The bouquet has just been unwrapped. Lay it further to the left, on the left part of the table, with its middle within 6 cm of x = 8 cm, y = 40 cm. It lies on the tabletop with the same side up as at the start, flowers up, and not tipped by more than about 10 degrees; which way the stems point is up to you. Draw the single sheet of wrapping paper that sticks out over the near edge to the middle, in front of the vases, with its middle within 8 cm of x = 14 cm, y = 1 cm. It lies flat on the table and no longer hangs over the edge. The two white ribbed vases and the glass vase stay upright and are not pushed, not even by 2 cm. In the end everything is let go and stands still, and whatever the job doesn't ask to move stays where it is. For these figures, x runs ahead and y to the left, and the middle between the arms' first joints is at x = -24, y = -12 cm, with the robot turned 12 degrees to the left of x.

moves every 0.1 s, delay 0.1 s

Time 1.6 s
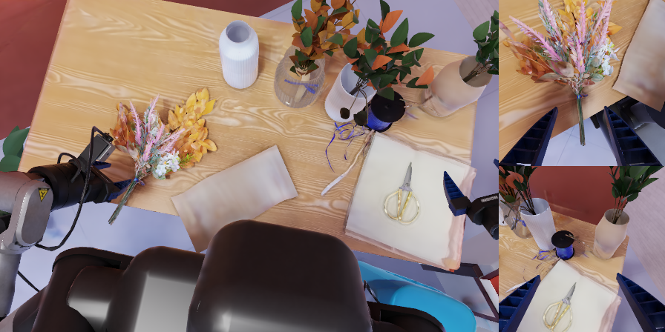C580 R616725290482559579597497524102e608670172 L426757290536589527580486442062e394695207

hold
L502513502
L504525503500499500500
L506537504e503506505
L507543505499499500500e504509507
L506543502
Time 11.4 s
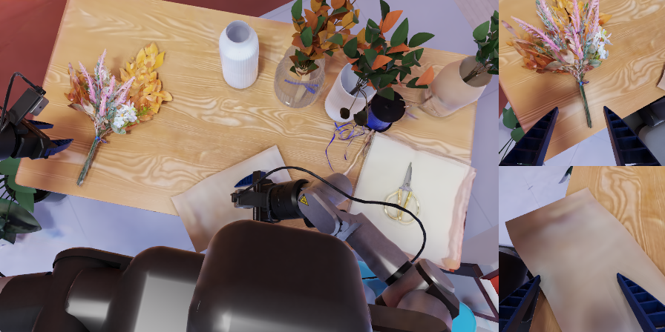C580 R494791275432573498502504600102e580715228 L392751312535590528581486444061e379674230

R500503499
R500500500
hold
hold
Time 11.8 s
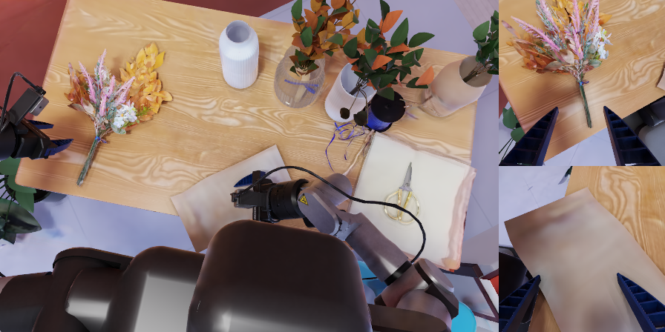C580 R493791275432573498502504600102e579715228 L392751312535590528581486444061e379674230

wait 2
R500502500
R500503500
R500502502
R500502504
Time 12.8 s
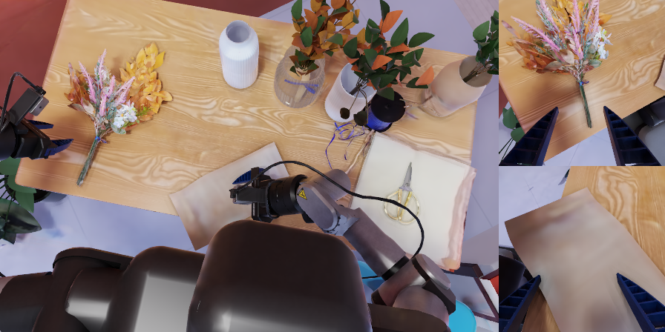C580 R492791278431573498501505600101e577715231 L392751312535590528581486444061e379674230

R502503518
R502502519
R502502520
R502503519
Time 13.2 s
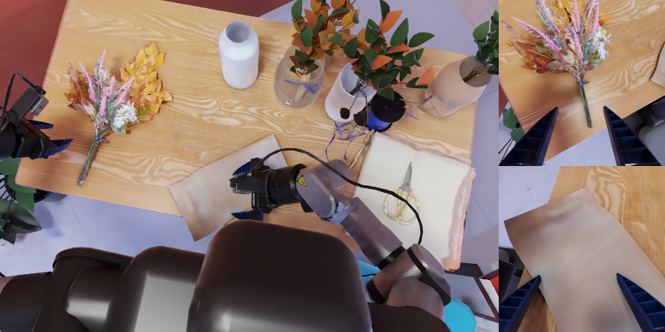C580 R492791285431573498501504600101e575714236 L392751312535590528581486444061e379674230

R502503519
R502502519
R502502519
R502502519
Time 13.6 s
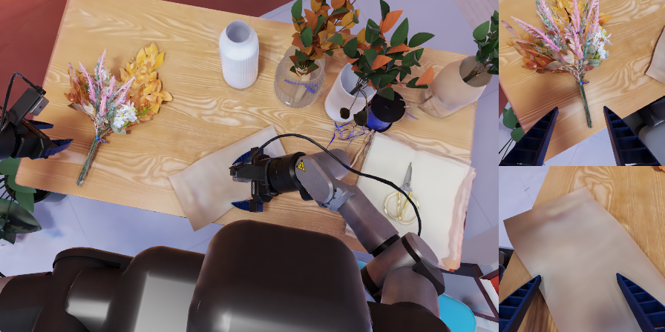C580 R492791292431573498501504600101e571712242 L392751312535590528581486444061e379674230

R502502519
R502502519
R502502519
R502502519e493490518
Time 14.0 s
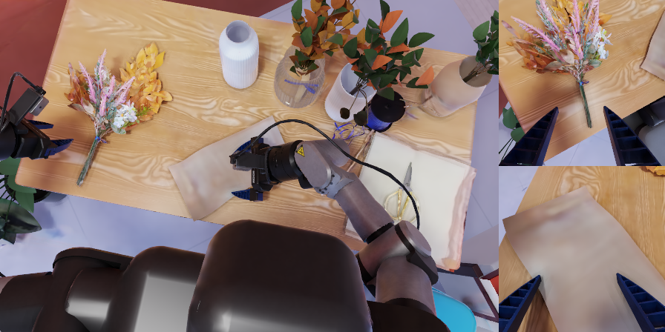C580 R492791299432573498501504600101e568710248 L392751312535590528581486444061e379674230

R501502519e492489518
R502503518
R501502518
R502502519
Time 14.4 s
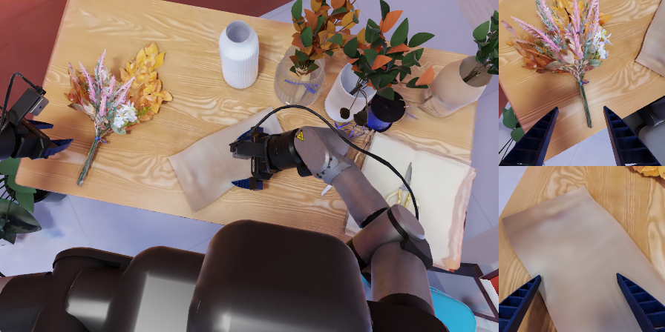C580 R492791305431573498501504600101e563706254 L392751312535590528581486444061e379674230

R502502518
R502502517
R502502514
R502502511
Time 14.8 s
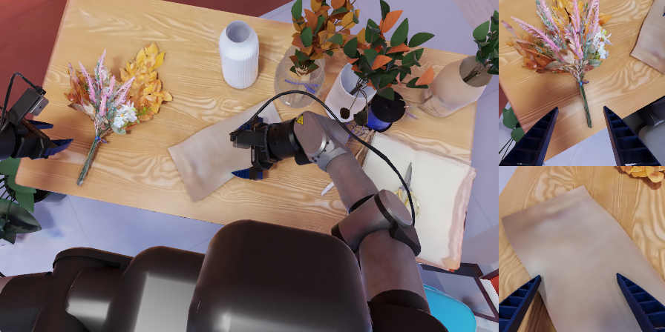C580 R492791312431573498501504600101e557702260 L392751312535590528581486444061e379674230

R502502506
R502502503
R503502501
R503502501
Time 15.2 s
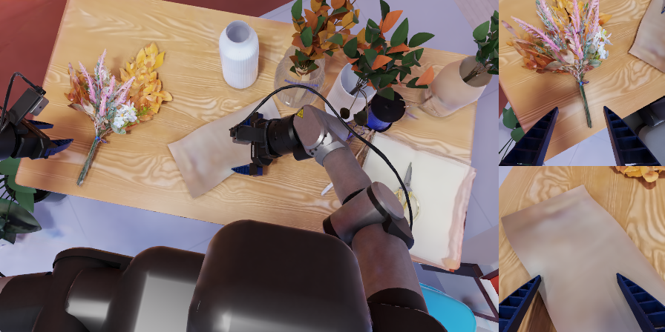C580 R492791313432573498501504600101e553700262 L392751312535590528581486444061e379674230

R503502501
R503503501
R502502501
R502502501
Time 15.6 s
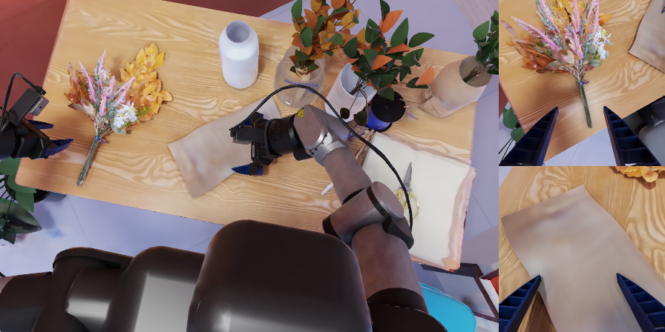C580 R492791313431573498501504600101e553700262 L392751312535590528581486444061e379674230

R502502500
R502502500
R502502500
R502502500
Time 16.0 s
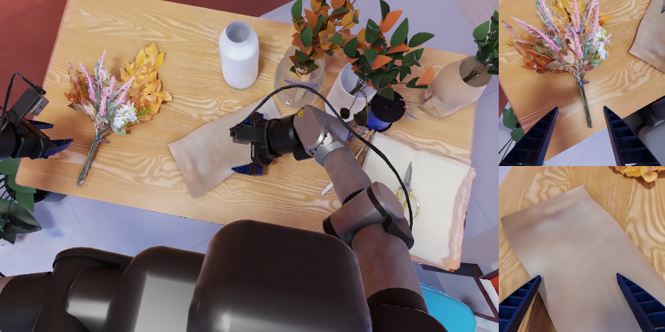C580 R492791313432573498502504600101e554700262 L392751312535590528581486444061e379674230

R502502500
R502494500
R503486500
R504475496
R505469493
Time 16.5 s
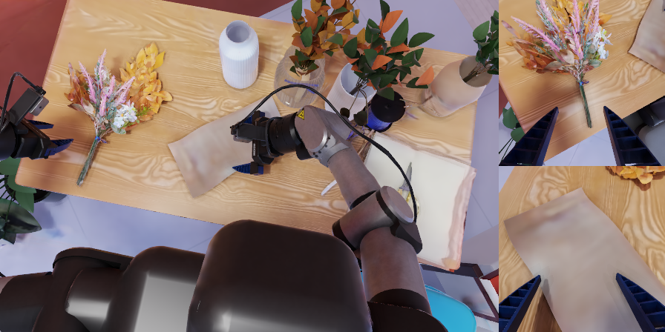C580 R493786313432574498503505600101e562702259 L392751312535590528581486444061e379674230

R514466483
R522466476
R529471469
R529473468
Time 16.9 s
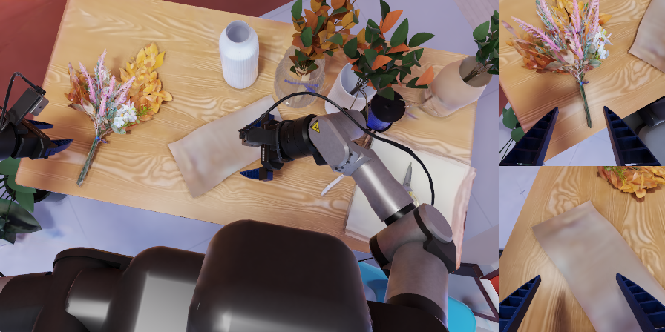C580 R501773304432573498502505600101e579703251 L392751312535590528581486444061e379674230

R528476470e543492475
R526478474e538490478
R523482476
R520483478
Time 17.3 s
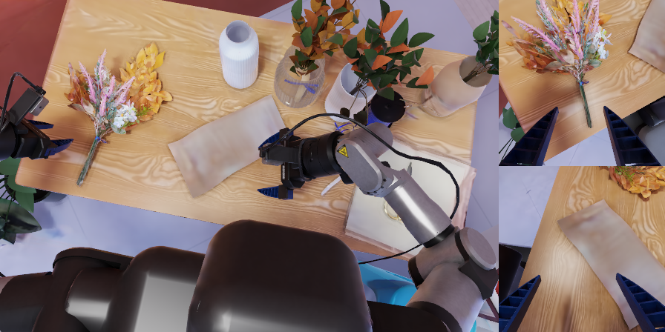C580 R511764293432574498502504600101e594700242 L392751312535590528581486444061e379674230

R516485483
R513488486
R507493492
R502497497
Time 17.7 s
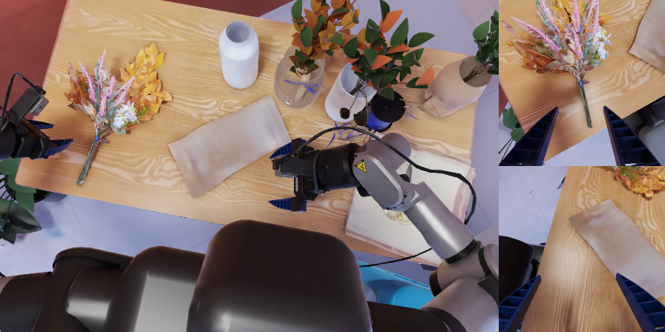C580 R516760288432574498502504600101e600698236 L392751312535590528581486444061e379674230

hold
hold
hold
hold
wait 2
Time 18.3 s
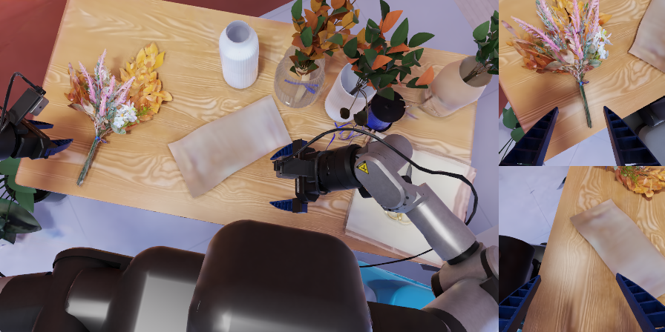C580 R516760288432573498502504600101e601698236 L392751312535590528581486444061e379674230

hold
hold
hold
hold
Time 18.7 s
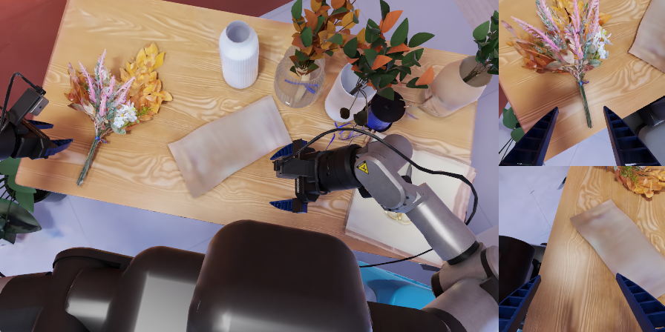C580 R516760288432573498502504600101e601698236 L392751312535590528581486444061e379674230

hold
hold
hold
hold
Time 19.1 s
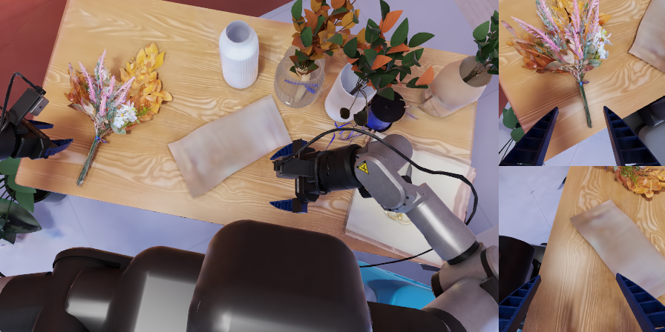C580 R516760288432573498502504600101e601698236 L392751312535590528581486444061e379674230

hold
hold
hold
hold
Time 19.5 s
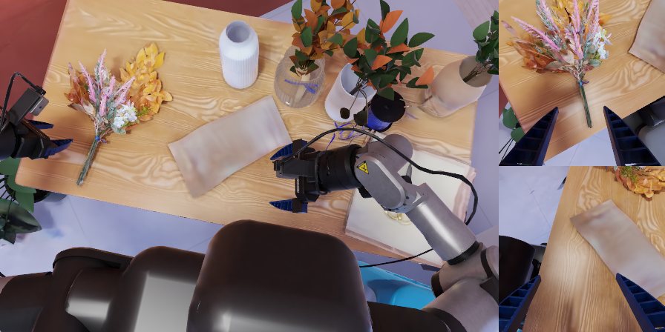C580 R516760288432573498502504600101e601698236 L392751312535590528581486444061e379674230

done
